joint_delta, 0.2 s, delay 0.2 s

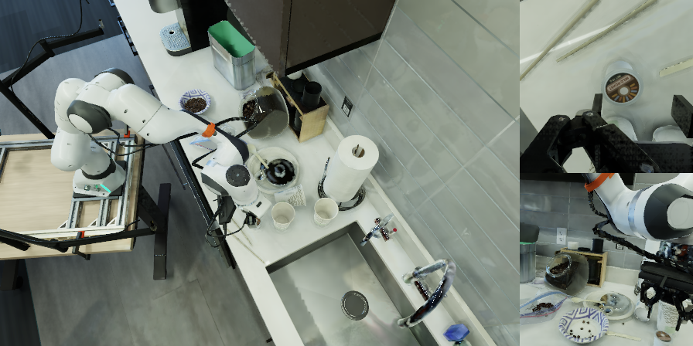R joints -3 26 -23 -103 18 133 -36, 622 -259 96, 11 1 -99, -2 100 1, 69. Camera 625 -707 1307, 2 46 -89, 100 -6 0

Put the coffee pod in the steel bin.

R501500493500500499503499
